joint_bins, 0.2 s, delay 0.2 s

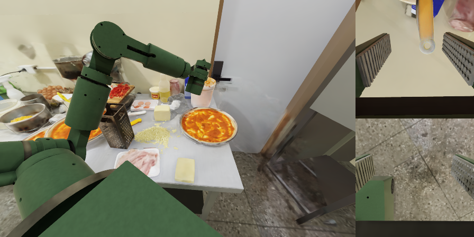R joints 122 -85 71 133 16 -145 -151, 371 -435 -85, 30 -1 -95, 1 -100 1, 85. L joints -52 93 67 -80 -85 56 43, 797 412 269, 77 55 -34, -64 62 -46, 62. Torso joints 25. Base. Head 35 38. Camera 99 34 504, 64 45 -62, 57 -82 -1

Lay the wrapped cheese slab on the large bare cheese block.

128 128 128 128 128 128 128 255 124 128 125 129 124 131 133 254 128 128 128 128 128 128
